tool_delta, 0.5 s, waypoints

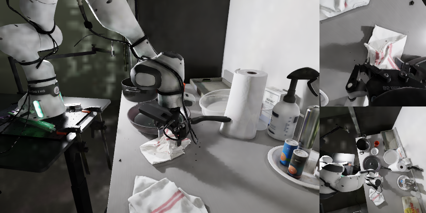R 31 461 690, -2 100 3, -70 -3 71, 88. Camera 503, -1 41 91, 100 1 0

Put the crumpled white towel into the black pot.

R500494510504501499501
